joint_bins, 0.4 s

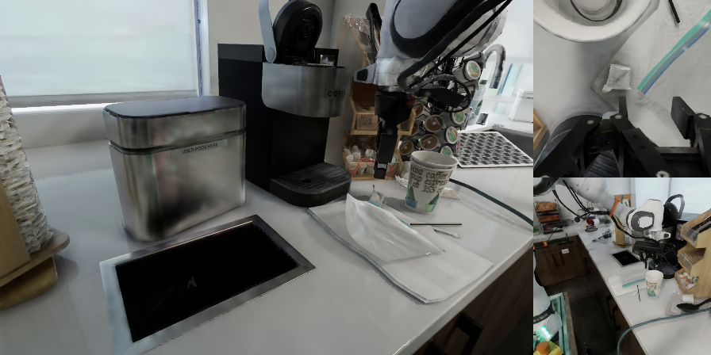R joints -2 14 -1 -115 0 128 -39, 587 -26 96, -3 1 -100, -59 81 2, 47. Camera 276 493 319, 74 -53 -41, -57 -82 4

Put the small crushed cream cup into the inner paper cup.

127 134 128 132 128 131 123 134
